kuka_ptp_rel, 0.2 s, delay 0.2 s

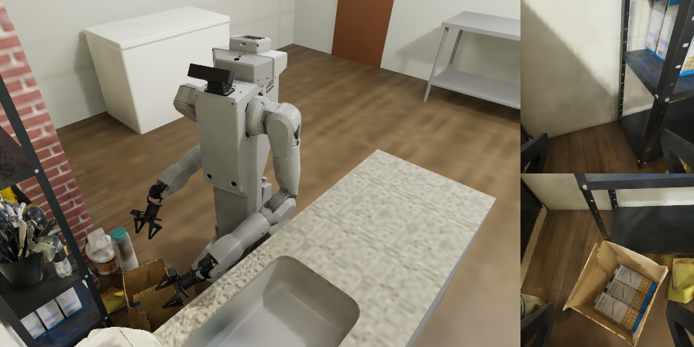R joints 42 -3 -16 117 -18 -32 7, 311 -349 147, 72 1 -69, -15 -97 -17, 89. L joints -5 4 -24 -83 -1 1 11, 551 -56 150, 79 -55 -26, -57 -82 0, 89. Torso joints -380. Base. Camera 1127 658 1402, -72 -34 -61, -43 90 0

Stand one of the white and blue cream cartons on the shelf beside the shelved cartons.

SET_base({forward 6.1, left 4.1, turn_left 0.32})
